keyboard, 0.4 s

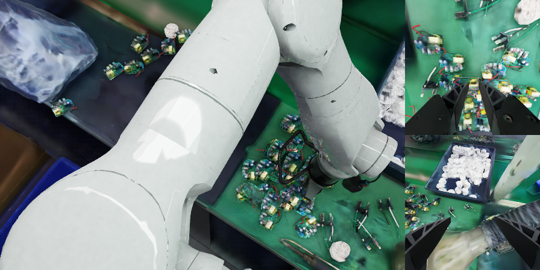R 556 576 12, 18 83 52, 94 1 -33, 89. L 269 765 186, 1 100 0, -55 0 -83, 30. Camera 805, 0 93 37, 100 0 0

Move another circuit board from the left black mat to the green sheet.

L> a27 r20 w31 i1 q3
